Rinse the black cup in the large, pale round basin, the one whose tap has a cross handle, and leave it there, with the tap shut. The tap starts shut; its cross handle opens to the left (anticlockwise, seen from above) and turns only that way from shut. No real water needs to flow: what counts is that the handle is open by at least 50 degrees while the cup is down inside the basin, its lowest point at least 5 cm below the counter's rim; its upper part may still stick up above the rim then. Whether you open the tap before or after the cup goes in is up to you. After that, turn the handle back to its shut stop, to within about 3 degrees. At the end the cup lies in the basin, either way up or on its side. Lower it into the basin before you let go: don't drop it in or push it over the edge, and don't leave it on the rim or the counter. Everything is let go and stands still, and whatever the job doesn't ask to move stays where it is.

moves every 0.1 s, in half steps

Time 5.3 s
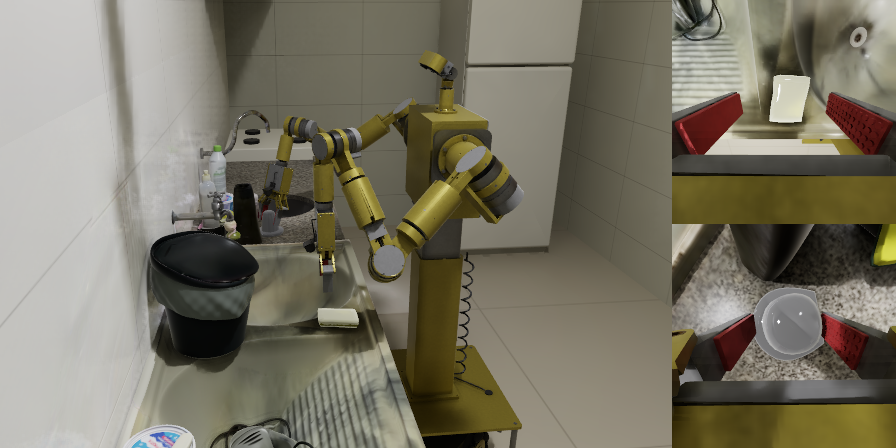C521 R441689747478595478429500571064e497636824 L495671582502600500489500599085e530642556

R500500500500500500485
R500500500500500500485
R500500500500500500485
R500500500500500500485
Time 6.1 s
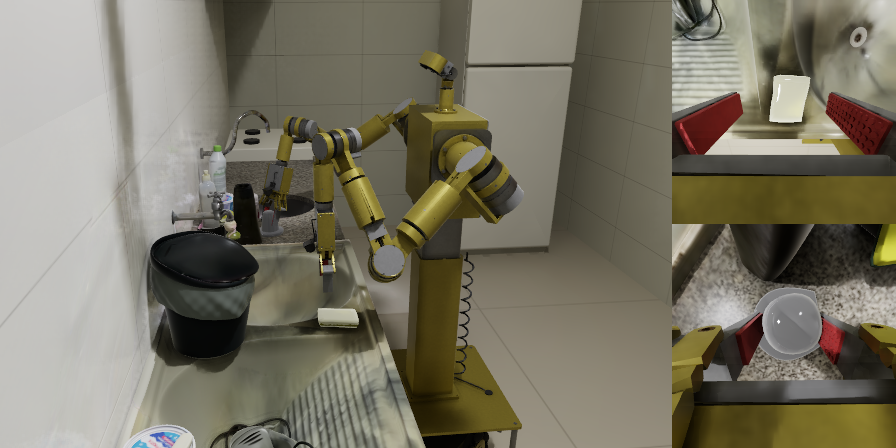C521 R441689747478595478429500571051e497636824 L495671582502600500489500599085e530642556

hold
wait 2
R512482503
R522466504498500502490
R546446487496498504490 Le511478467
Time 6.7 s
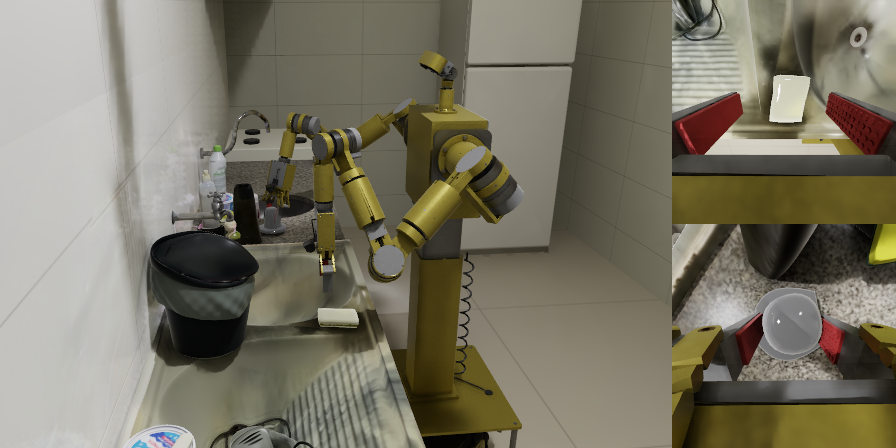C521 R445685747478595477430500571051e497635825 L495671582502600501489499599085e530642556

R566432469493496505490e493478505 Le515470455
R569452433493494507490e489492475 L503500492
R566480408495494506490
R558494387494494503490 L491486513502504504500e505462466
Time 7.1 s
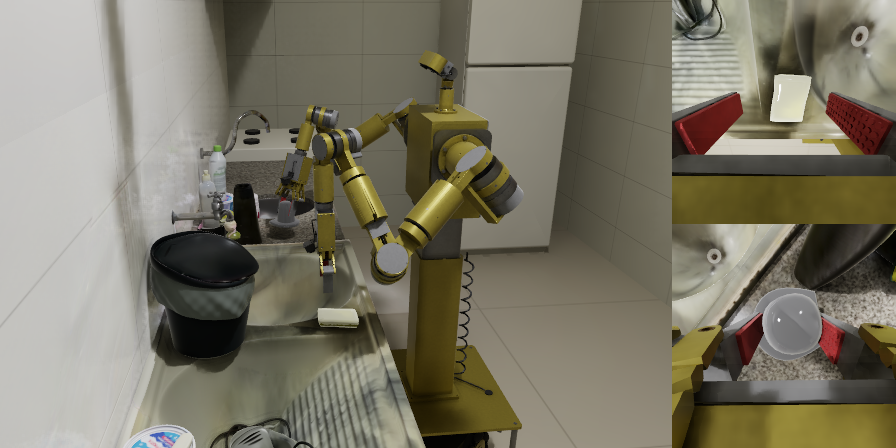C521 R458677733475593473428501569051e495635818 L494671582501600501490500599085e531638552

R546498382493494505490 L483472524503508508500e502448464
R533502379495494506490e500538387 L468448537504516517500
R523506378495494506490e509544378 L454432556508524521500
R521508372494494503490 L445424565510526523500
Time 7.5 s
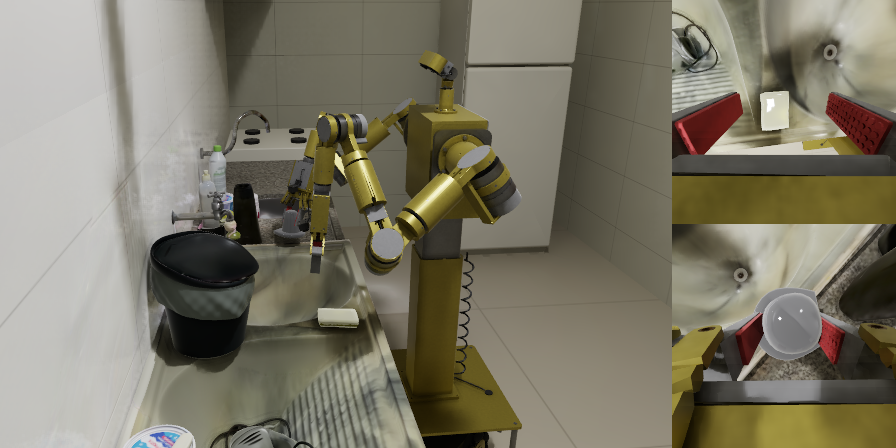C521 R464677708471590468426500567051e495641797 L486659591489599505504495600085e528630552

R517508375494494503490 L441424564509526525500e475448511
R515510377494496503490e523518398 L437426566509526525500e476452516
R513512377493496505490e531520397 L435428564509526525500
R515530377494494503490 L431432565509526525500
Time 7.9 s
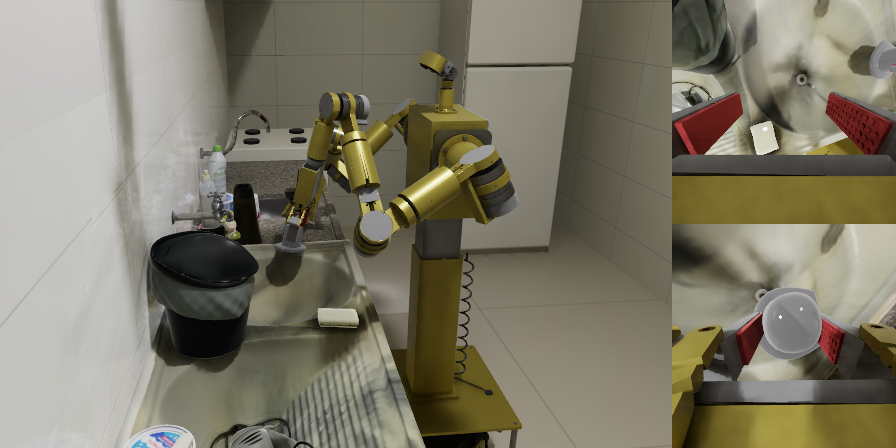C521 R466680682470588463424501565051e499644778 L472644605473595516525491596085e522622557

R508546386495494506490 L429436563509526525500
R502568404495496506490 L427438563509526525500
R499586415494496503490e547548457 L423440562509524525500e480486534
R493600433496496504490e552558467 L419442562509524525500e480490538
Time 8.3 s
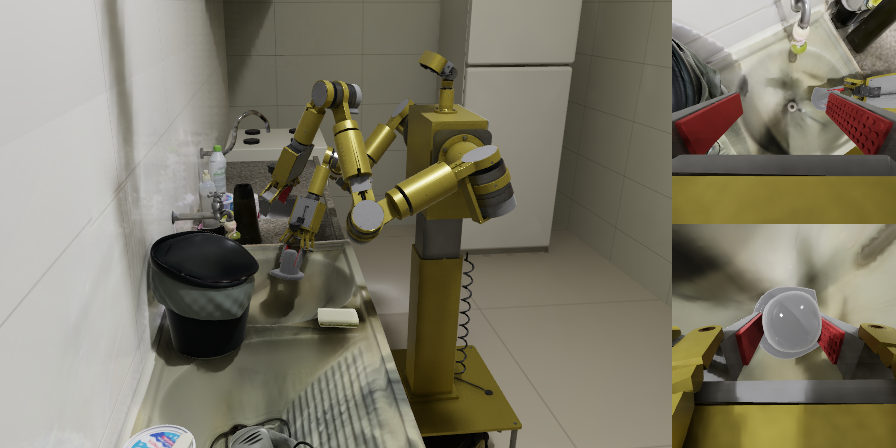C521 R465695662467585458422500562051e506649768 L456631618459587528546492589085e518618564

R494608441496496504490 L419446566509526525500
R491612451496496504490 L415450560509526525500
R490610457496496504490 L414452557509526525500
R495592475e546540483 L423460548508522521500e489490529
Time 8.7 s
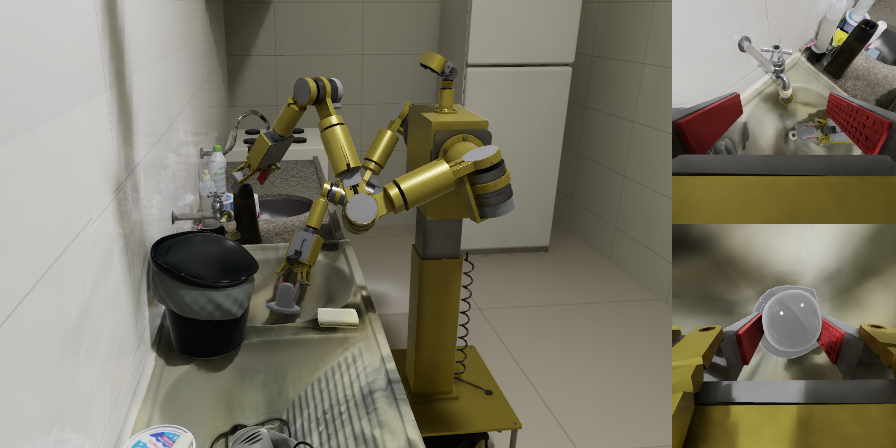C521 R462715652466582454420500560051e513657764 L440622630452578541562497578085e515616569

R503576494e539536488 L431466541508518517500e489492531
R504552498 L453474531507512513500
R502538500 L468484517503506508500
R500526500 L483490506
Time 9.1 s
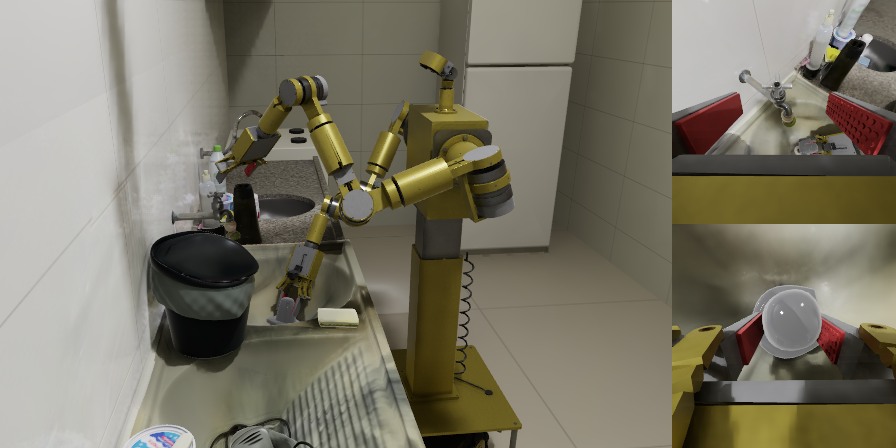C521 R462727650466582454419500559051e519662763 L429617637449571549570501572085e513615575

R502520502 L494494499
R502510502e512508497 L496496498e500502502
Re511506495 L496496498e500502502
L498494500
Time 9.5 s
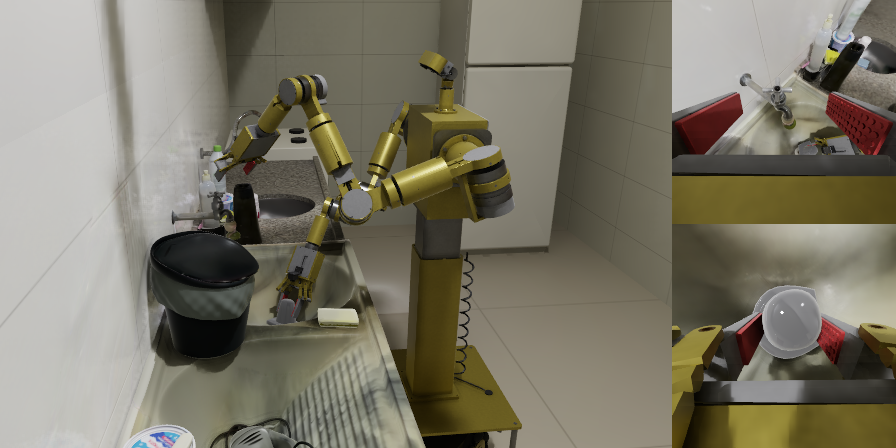C521 R463727649466581453419500559051e520663762 L429616637449571549570501571085e513615576

L498498496
hold
hold
hold
hold
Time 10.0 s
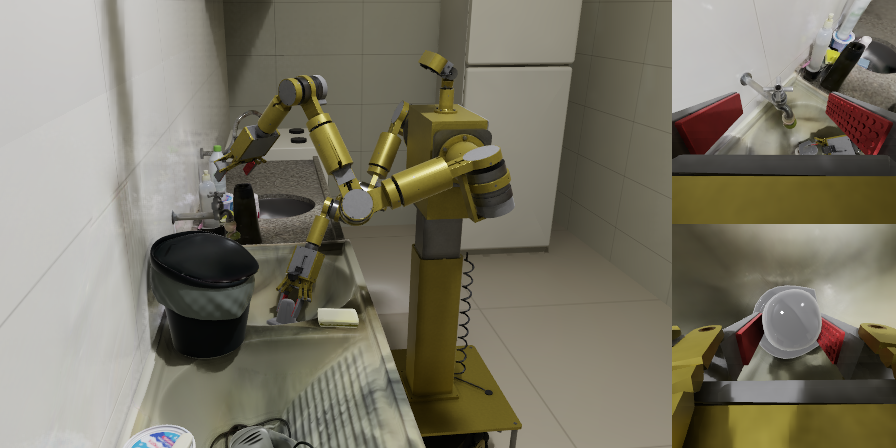C521 R463727649466581453419500559051e520663762 L429616637449571549570501571085e513615575

R500502502500500500533 L494508503
R502502502500500500533 L487514507
R502504502500500498527 L477526512500500500494
R500502500500500500509 L466536515500502500494
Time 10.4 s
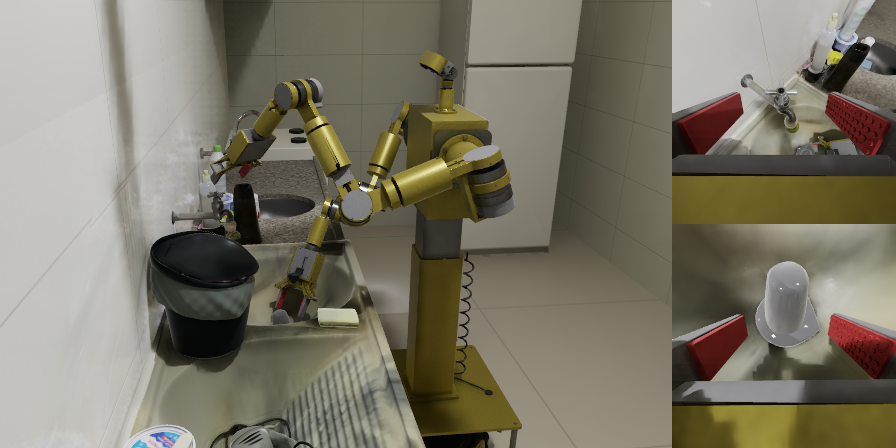C521 R463729650466582454419500559082e520663762 L425619639448570549570501572082e513616577

R503486506 L468540517500502498492
R510474515 L472536519e495520530
R521448528 L476532520e497520532
R532426542 L480530522
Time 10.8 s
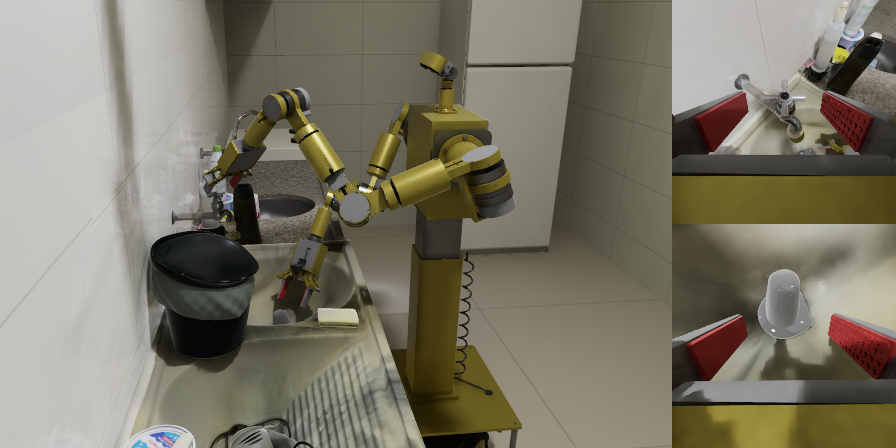C521 R466720655466582454419499559082e520665766 L419626642449571549570501571076e512619582

R537408550 L482528518
R536400556 L484524514
R534394556 L491516511500500500495
R533394554 L495510508500500500495
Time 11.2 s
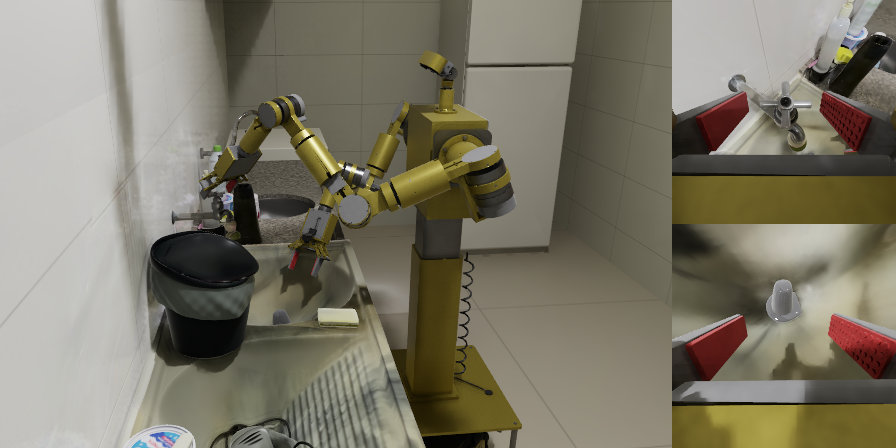C521 R474700667466582454419500559082e517665771 L416630645449570550570501571073e512620584

R524416541 L498504504
R517438528
R509468513 Le499506510
R502490502 Le499508510
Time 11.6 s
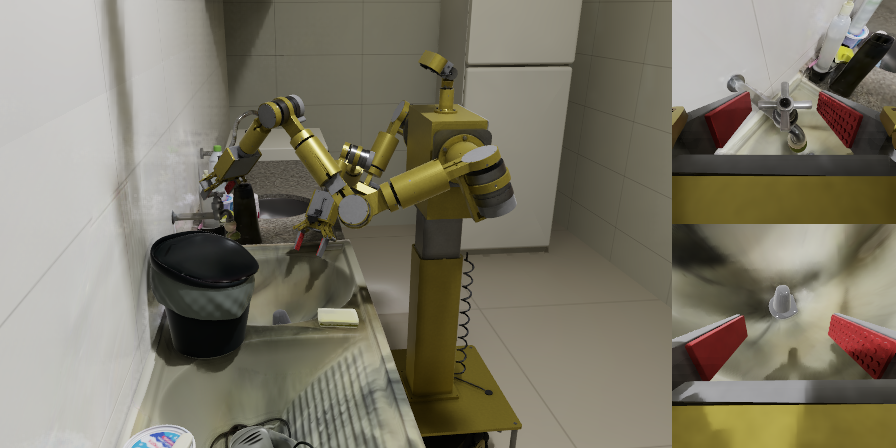C521 R477689672466582454419500559082e515663772 L416630645449571549570501571070e512621585

hold
hold
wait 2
L500502500500500500495
L500502500500500500495
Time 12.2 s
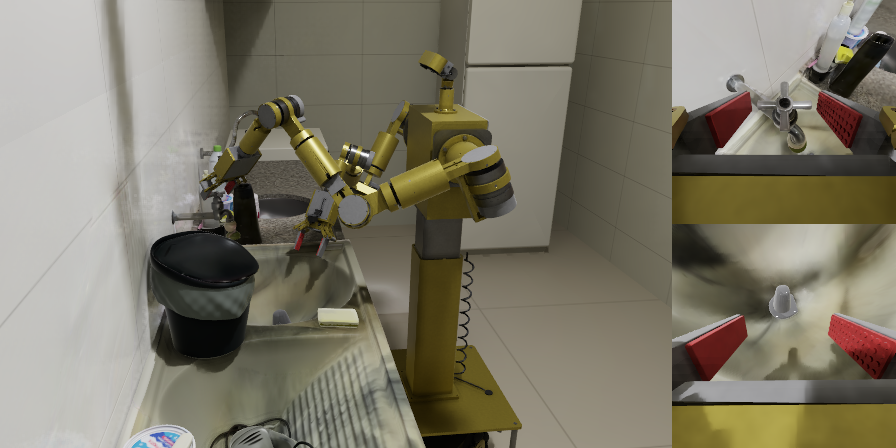C521 R477689672466582454419500559082e515663772 L416631646449571549570501571068e512621585

L500500500500500500495
L500498500500500500492
L500500500500500500492
L500500500500500500492
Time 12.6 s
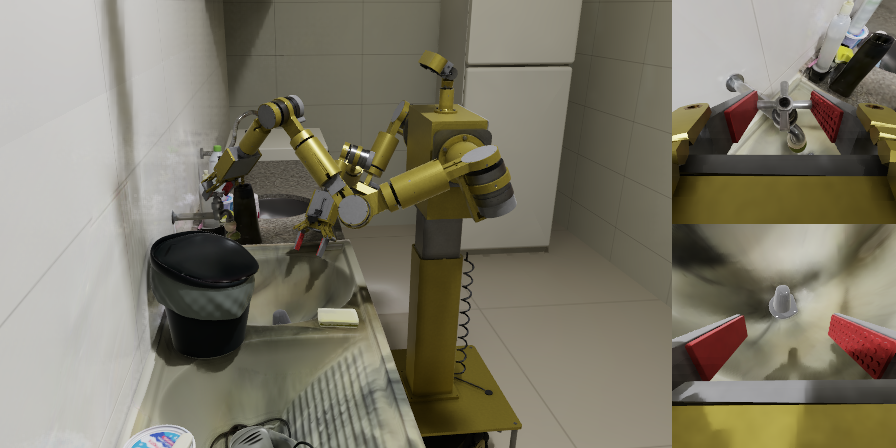C521 R477689672466582454419500559082e515663772 L416631646449571549570501571056e512621585

L500500500500500500492
L500500500500500500492
L500500498500500500495
L500500500500500500495
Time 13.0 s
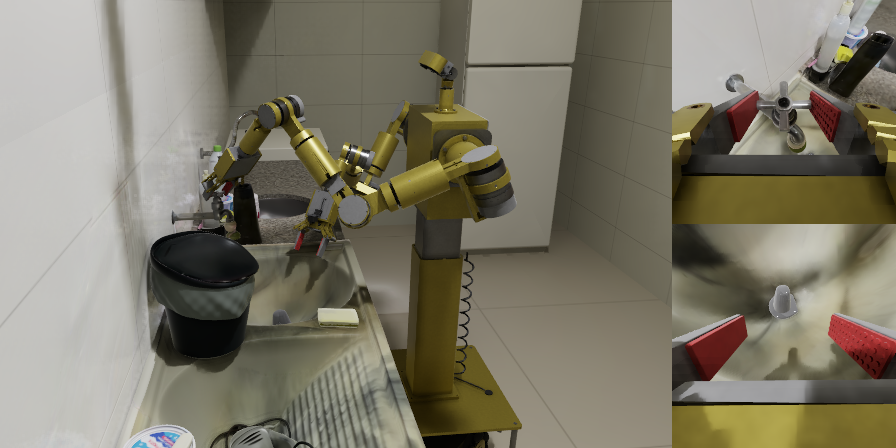C521 R477689672466582454419500559082e515663772 L416631646449571549570501571055e512621585

L498500500500494500506
L500500500500486500500
L498500498500474500500
L498502498500464500500
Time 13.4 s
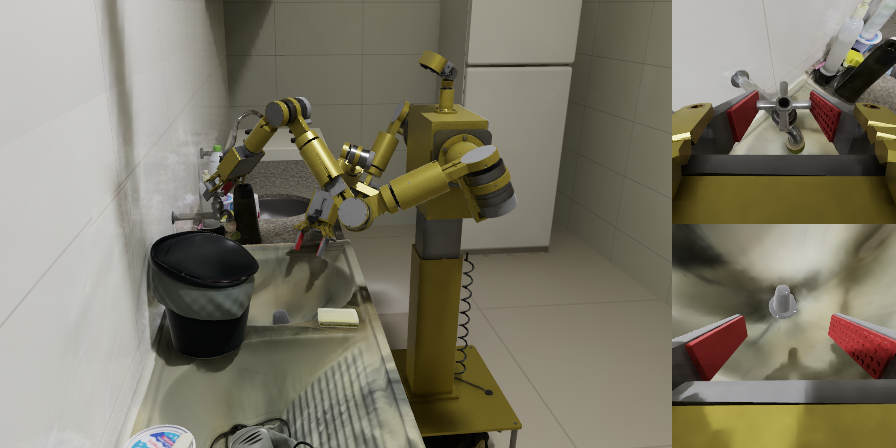C521 R477689672466582454419500559082e515663772 L416631645443571542560501580055e512624588

L498502498500460500500
L498500498500458500500
L498502500500458500500
L500500500500458502500
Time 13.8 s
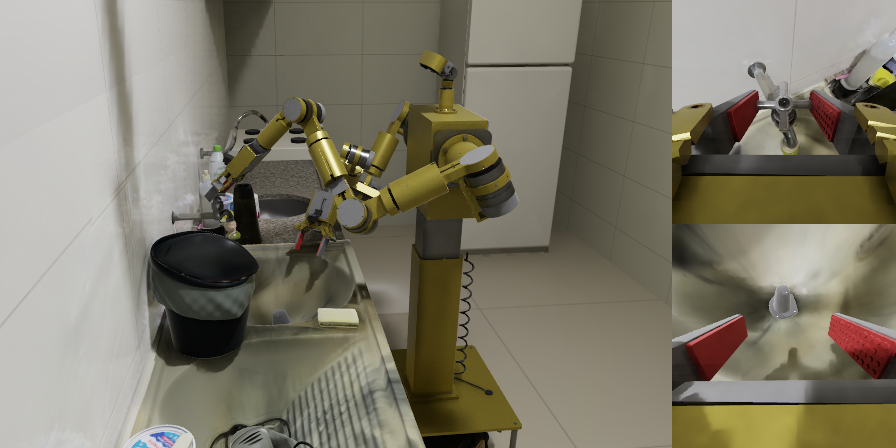C521 R477689672466582454419500559082e515663772 L415631645433571522532501595055e511626595

L500500498500456502500
L500500500502456500500e493480533
L500500500502456500500e493468531
L498498496500456500500
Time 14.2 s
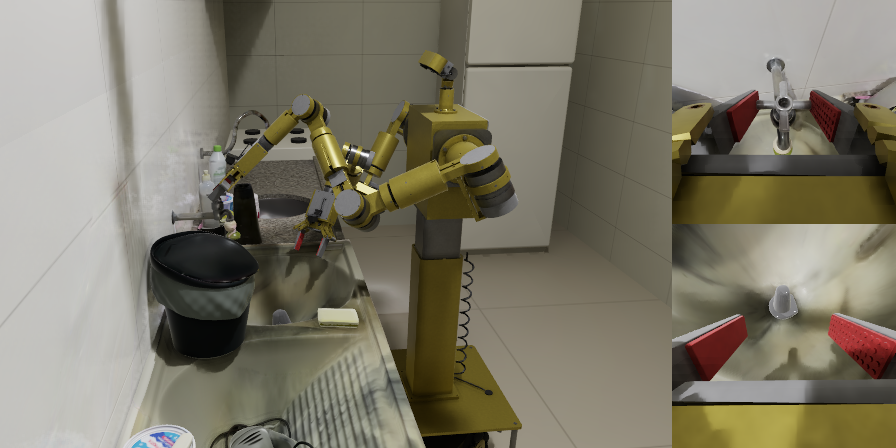C521 R477689672466582454419500559082e515663772 L415631644429570499499500600055e510623603

L500498498498462500500
L502500500498466500500
L500500500500474500500
L500498502500484500500e497470508
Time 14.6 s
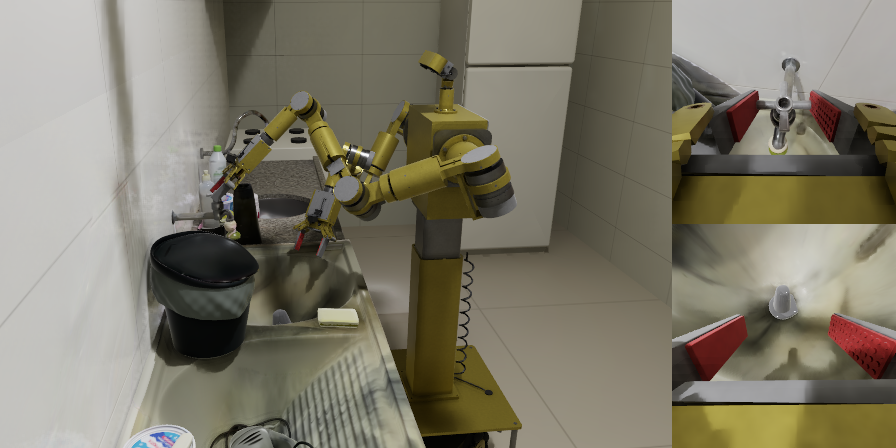C521 R477689672466582454419500559082e515663772 L415631643431570483476500597055e510618612

L500498502500494500500e497478494
hold
hold
hold
L500500500500506500500
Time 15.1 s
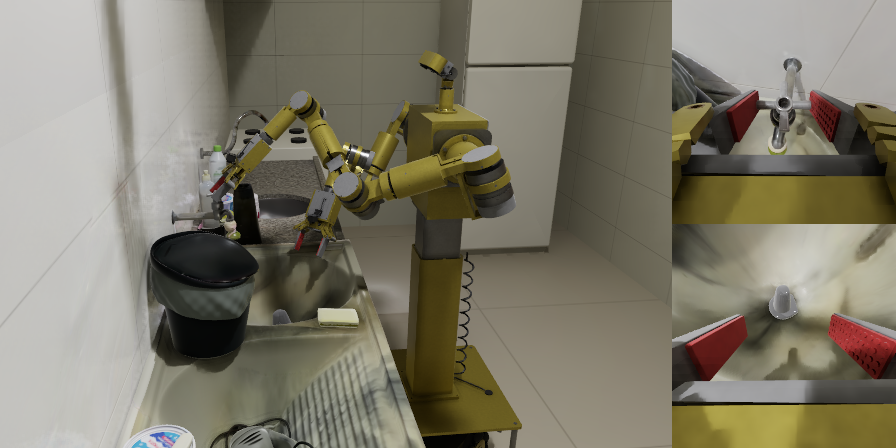C521 R477689672466582454419500559082e515663772 L415631643431570482475500597055e510616610

L500500500500512500500
L498500500500524500500
L498500502500534500500
L500502502500538500500
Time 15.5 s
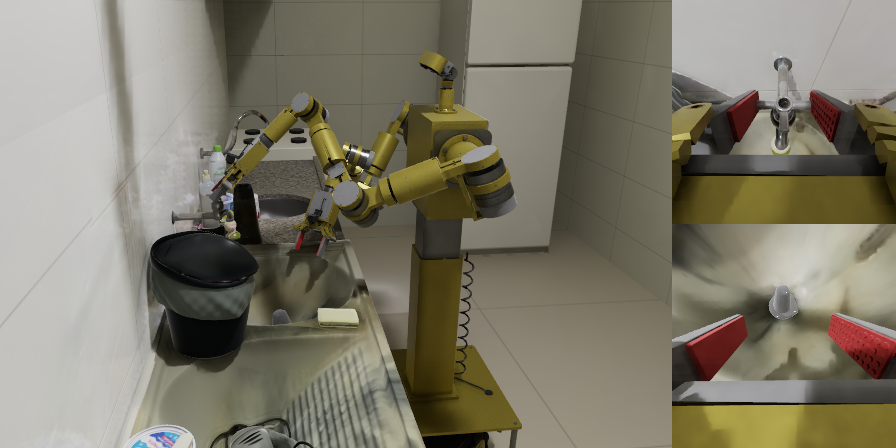C521 R477689672466582454419500559082e515663772 L415631644429571496494500600055e510619602

L500502502500540500500e503516430
L500500500500542500500e505514430
L500500498500542500500
L500502500500540500500
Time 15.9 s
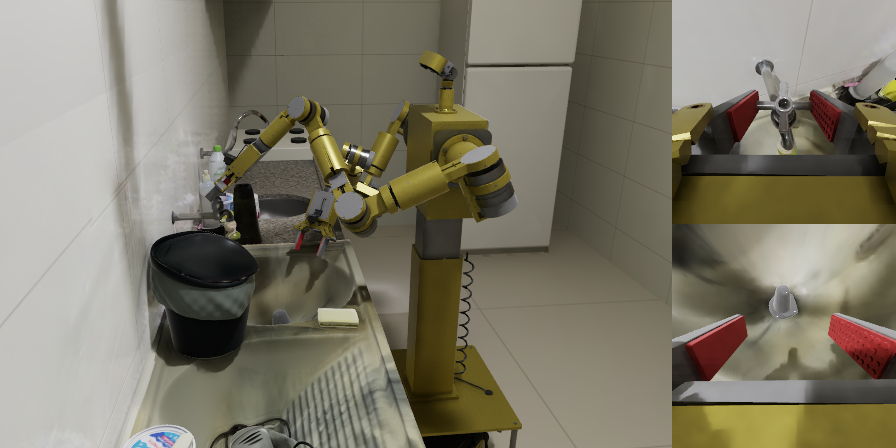C521 R477689672466582454419500559082e515663772 L415631645431571518526500597055e511622590

L500500500500540500500
L500500500500542500500
L502500500500542500500
L502500500500540500500e504498484
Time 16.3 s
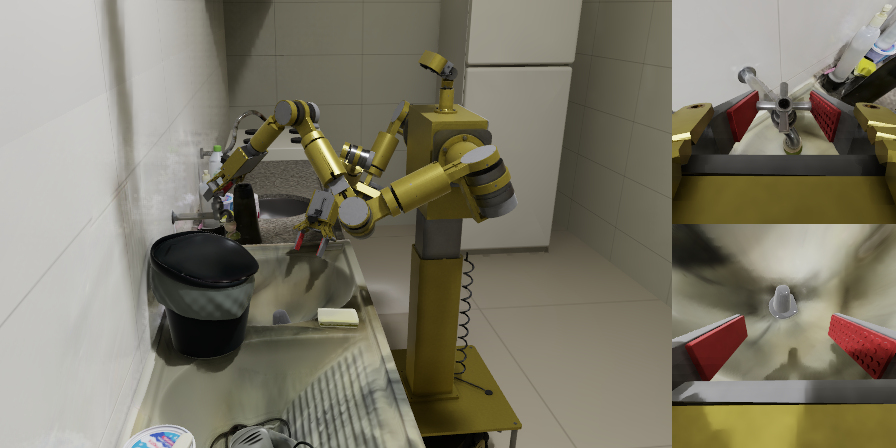C521 R477689672466582454419500559082e515663772 L415631645439570536551500586055e512622582

L502500500500540500500e501492494
L502500502502534500500
L500500500500528500500
L502500500500520500500
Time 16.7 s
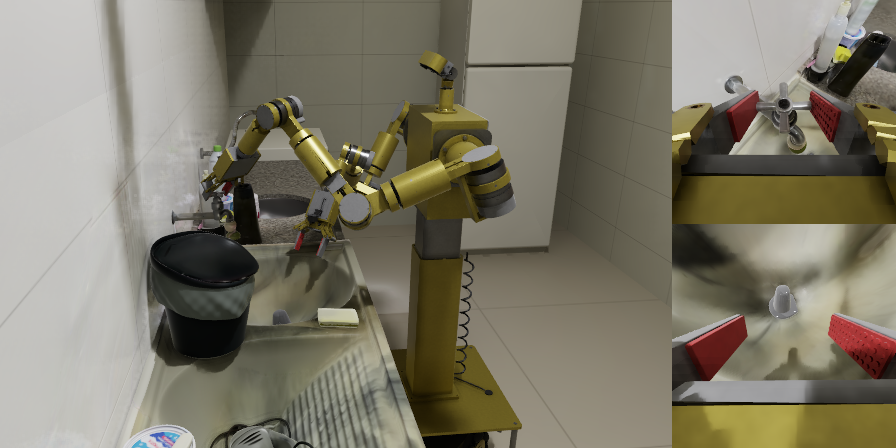C521 R477689672466582454419500559082e515663772 L416631646451570551573501569055e512619581

L500498500500512500500
L500498500500506500500
Le499502510
Le499506508
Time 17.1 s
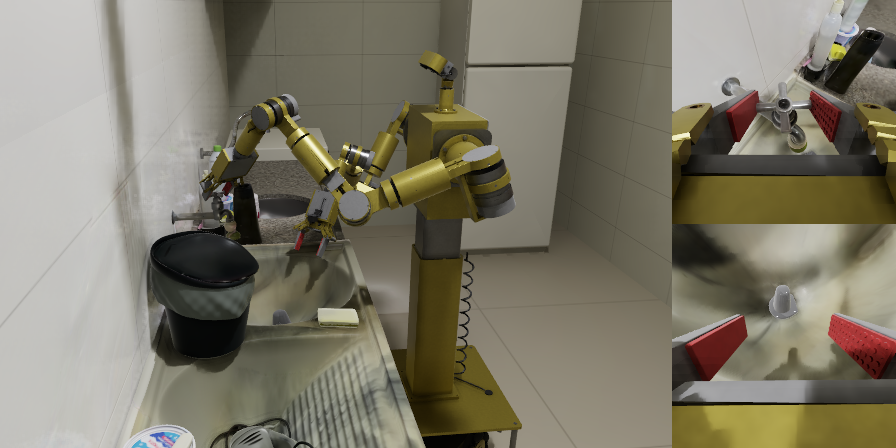C521 R477689672466582454419500559082e515663772 L416631646453571553575500566055e512617581

hold
hold
hold
hold
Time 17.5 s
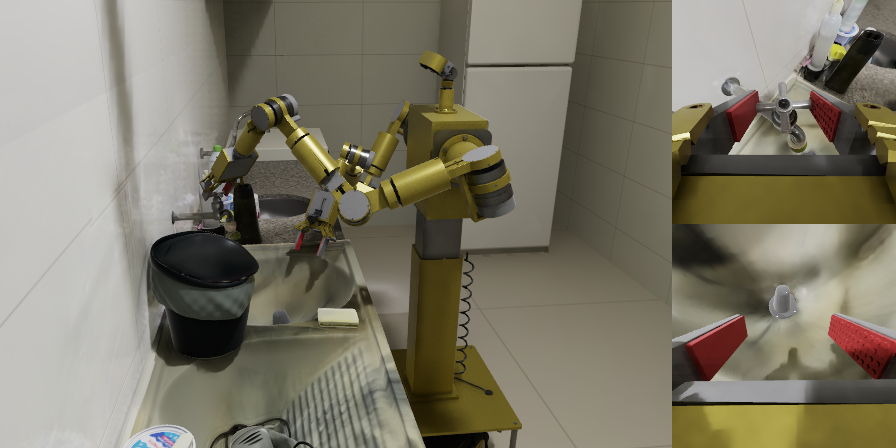C521 R477689672466582454419500559082e515663772 L416631646453571553575500566055e512617582

L500500500500500500529
L500500500500500500529
L502500498500500500523
L502498498500500500507
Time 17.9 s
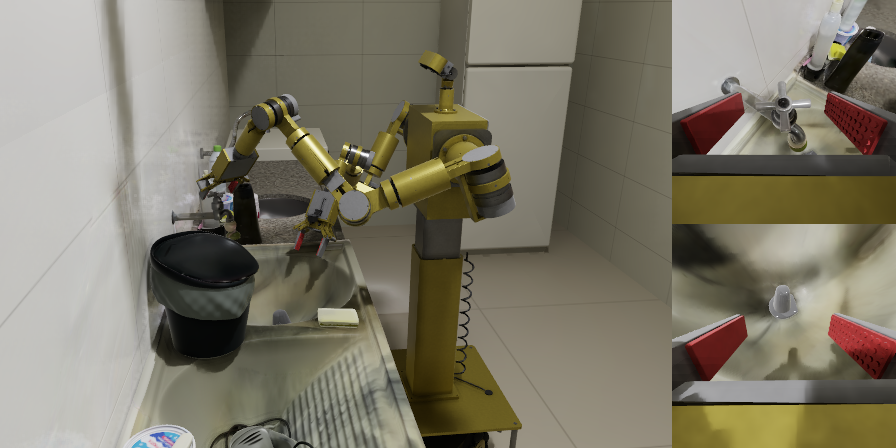C521 R477689672466582454419500559082e515663772 L416631646453571553575501566083e512617581

L507488493
L511482487
L521466474e500496498
L530454465e501490494
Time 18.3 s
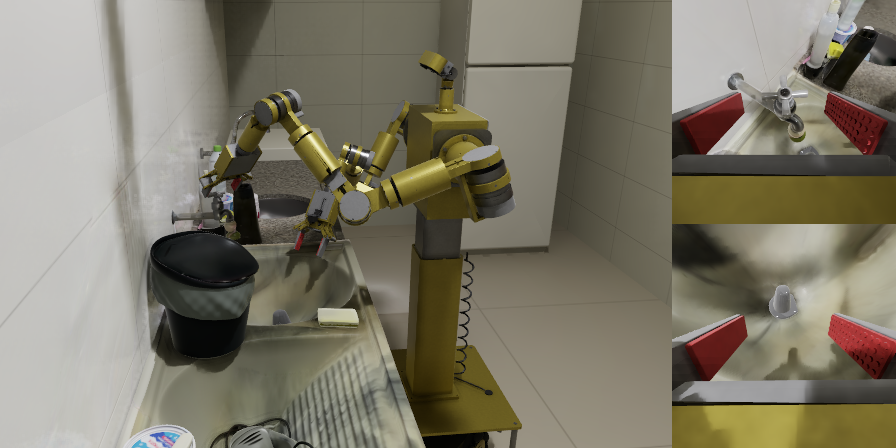C521 R477689672466582454419500559082e515663772 L419628642454571553575500566083e512617581

L530446461
L532446461
L525458468
L518470478
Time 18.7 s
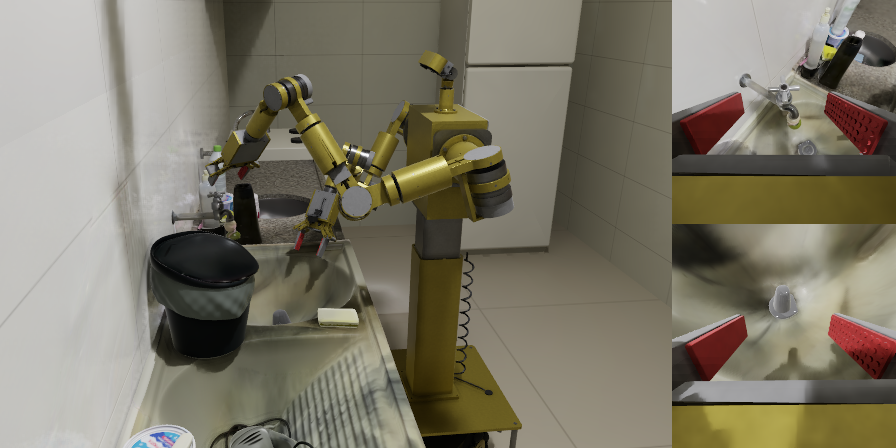C521 R477689672466582454419500559082e515663772 L426617635454571553576500565083e512613577

L509484487
L502494496
hold
hold
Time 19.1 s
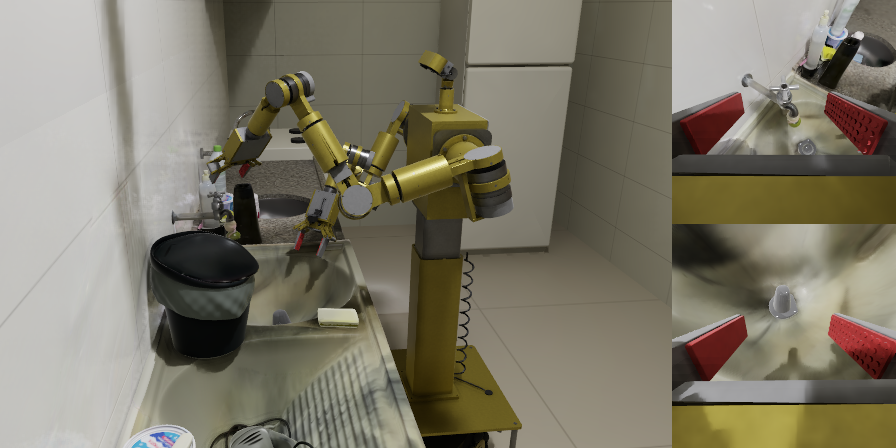C521 R477689672466582454419500559082e515663772 L426616634453571553576501566083e513612576

hold
hold
hold
hold
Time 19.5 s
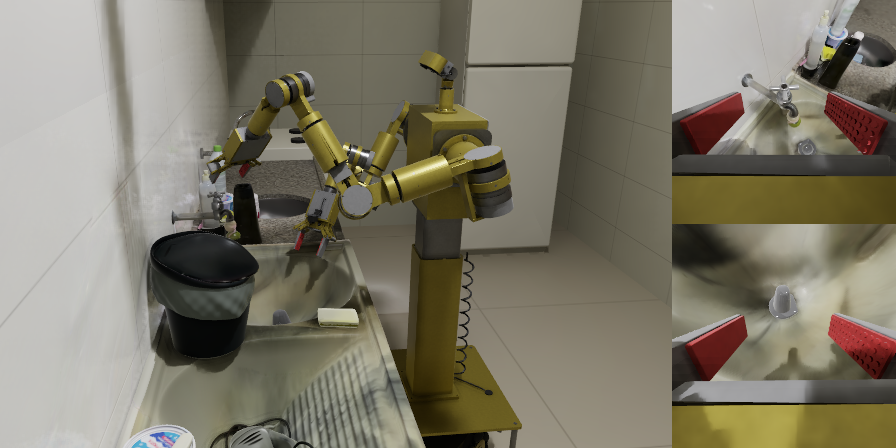C521 R477689672466582454419500559082e515663772 L426616634453571553576501566083e513612576

hold
hold
hold
hold
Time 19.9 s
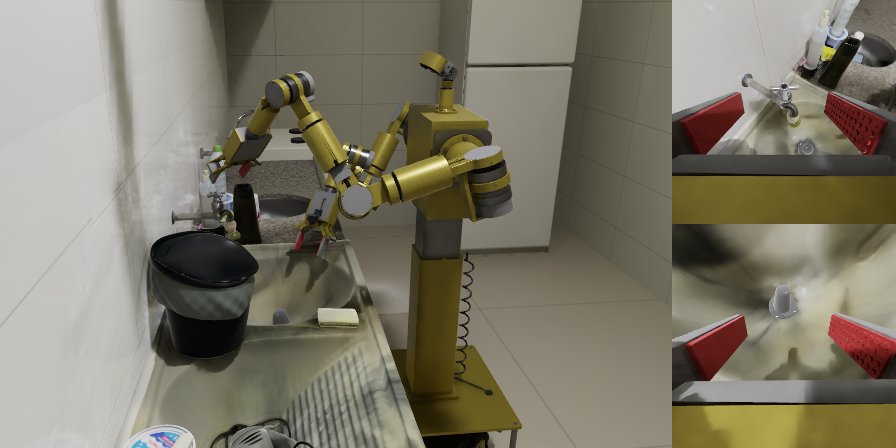C521 R477689672466582454419500559082e515663772 L426616634453571553576501566083e513612576

hold
hold
hold
hold
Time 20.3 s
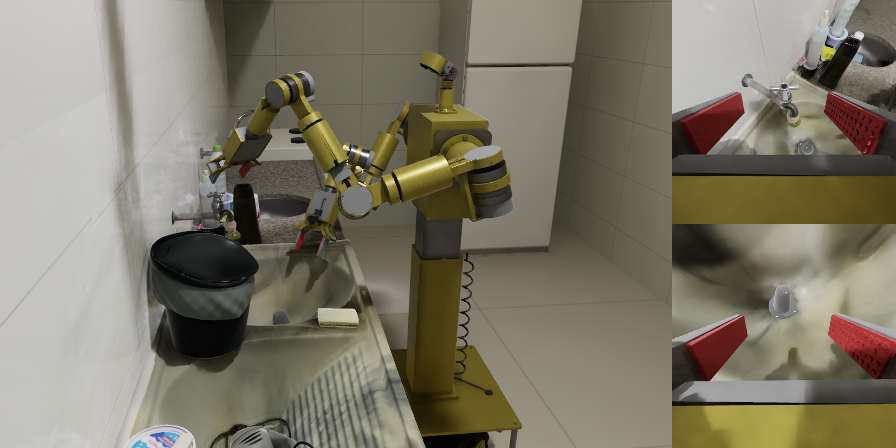C521 R477689672466582454419500559082e515663772 L426616634453571553576501566083e513612576

done
